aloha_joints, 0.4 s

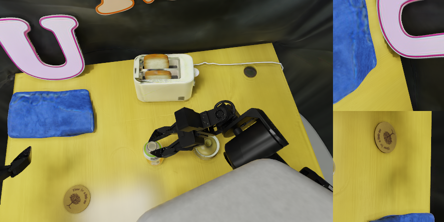R joints -10 -22 33 -129 17 48 74, 315 62 192, -2 79 -61, 100 3 1, 28. L joints 12 16 45 -131 -17 55 -80, 380 446 235, 75 -31 -58, -38 -93 0, 92. Camera 152 44 880, 37 -6 -93, -15 -99 0
[0.211, 0.274, 0.788, -2.293, -0.305, 0.952, -1.391, 1.00, -0.175, -0.382, 0.571, -2.256, 0.299, 0.843, 1.294, 0.30]

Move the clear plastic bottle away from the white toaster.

[0.211, 0.274, 0.788, -2.293, -0.305, 0.952, -1.391, 1.00, -0.222, -0.378, 0.575, -2.324, 0.311, 0.947, 1.341, 0.23]
